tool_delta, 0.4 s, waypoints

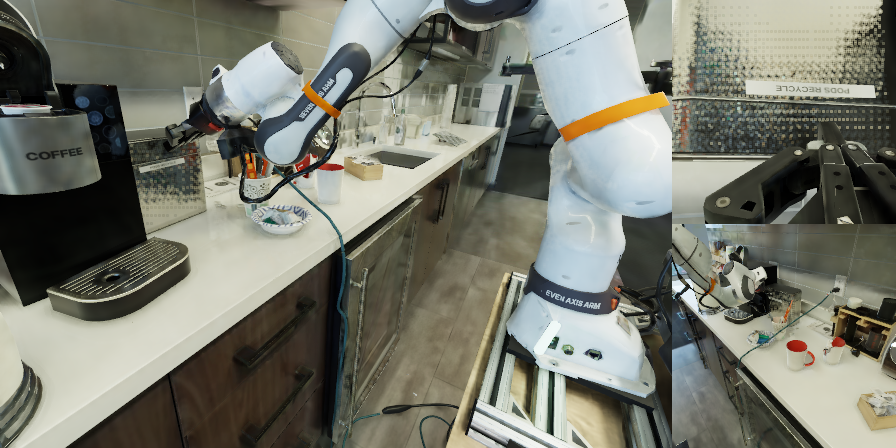R -364 148 738, -80 54 24, -29 -1 -96, 0. Camera 351, 2 40 92, 100 -5 0

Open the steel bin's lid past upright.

R490496517501501500499
